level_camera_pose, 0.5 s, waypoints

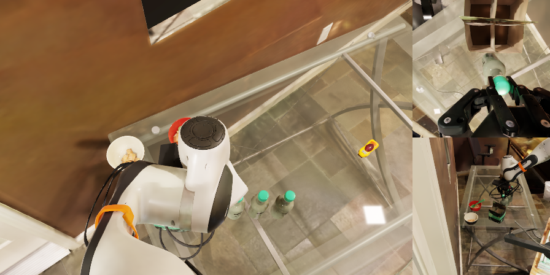R 2 780 235, 1 100 0, 6 0 100, 26. Camera 958, 0 89 45, 100 1 0
R500695309501600500506500600026

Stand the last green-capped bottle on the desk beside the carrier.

R501700310500600501504499600000
